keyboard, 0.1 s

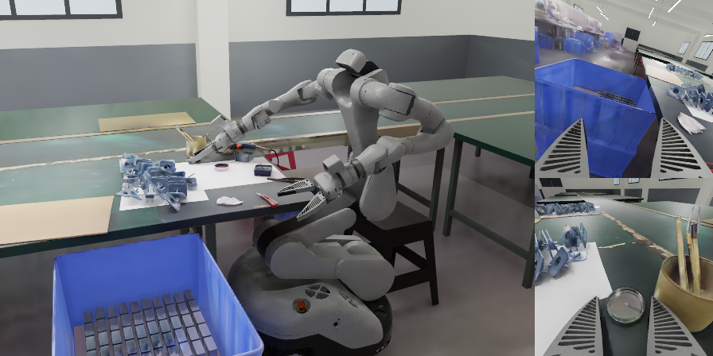R -314 663 2089, -84 54 3, 4 0 100, 81. L 71 630 1469, -87 36 -34, -45 -28 85, 119. Camera 682, 0 34 94, 100 0 0

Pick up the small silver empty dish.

R> x28
